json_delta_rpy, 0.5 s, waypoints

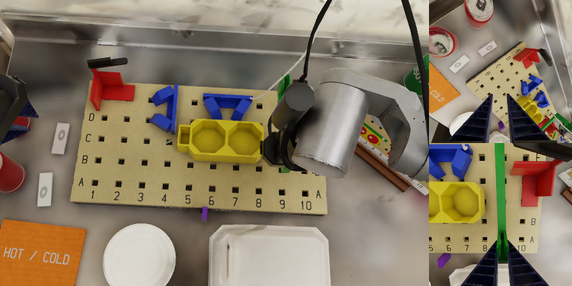R 386 -141 129, 20 0 -98, 4 -100 0, 15. L 391 304 239, 33 -7 -94, 81 -49 33, 24. Camera 149 13 857, 34 -2 -94, 5 -100 3

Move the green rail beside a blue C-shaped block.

{"right": {"position": {"x": 5.3, "y": 83.7, "z": 38.7}, "rotation": {"roll": 0.4, "pitch": -0.4, "yaw": 31.9}, "grip": 0.00}, "left": {"position": {"x": 0.0, "y": -0.1, "z": -0.2}, "rotation": {"roll": -0.1, "pitch": 0.0, "yaw": 0.2}}}
